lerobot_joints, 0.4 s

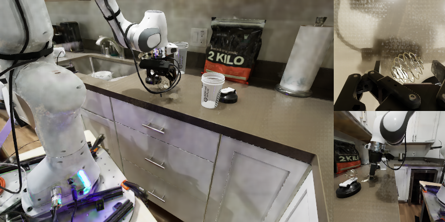R joints 13 -1 4 -143 8 155 -20, 499 162 23, 19 11 -98, -53 84 -1, 88. Camera -22 -502 368, 55 66 -51, 77 -64 0
{"j1.pos": 13.4, "j2.pos": -1.0, "j3.pos": 4.2, "j4.pos": -142.7, "j5.pos": 7.8, "j6.pos": 155.2, "j7.pos": -20.3, "grip.pos": 100}

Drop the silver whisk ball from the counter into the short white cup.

{"j1.pos": 13.6, "j2.pos": 1.2, "j3.pos": 4.3, "j4.pos": -141.5, "j5.pos": 8.7, "j6.pos": 155.8, "j7.pos": -20.9, "grip.pos": 40}
